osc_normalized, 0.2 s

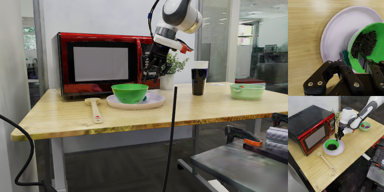R 591 136 98, 9 29 -95, 33 89 30, 39. Camera -178 673 219, 82 -54 -20, -55 -84 0

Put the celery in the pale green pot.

[0.003, 0.016, -0.056, 0.000, 0.000, 0.000, 0.07]
